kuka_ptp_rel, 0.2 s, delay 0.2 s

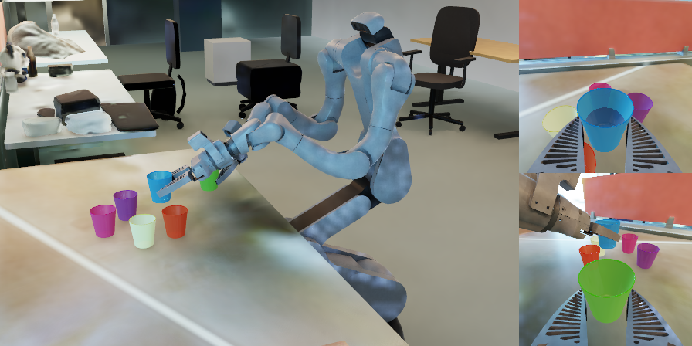R joints -79 -14 -13 -138 4 -62 18, 402 -21 110, 74 48 -47, 55 -83 0, 73. L joints 51 12 16 -110 -33 61 24, 583 97 140, 86 -15 -49, -17 -99 1, 75. Base. Camera 826 1818 813, -29 -89 -34, -95 31 0

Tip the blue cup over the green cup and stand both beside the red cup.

R: PTP_REL {A1 3.39, A2 0.80, A3 -1.07, A4 3.33, A5 0.08, A6 -0.04, A7 0.21}
R: GRIP(61.2)
L: PTP_REL {A1 -0.42, A2 2.99, A3 -0.46, A4 0.30, A5 -0.82, A6 -0.77, A7 -3.92}
L: GRIP(64.5)
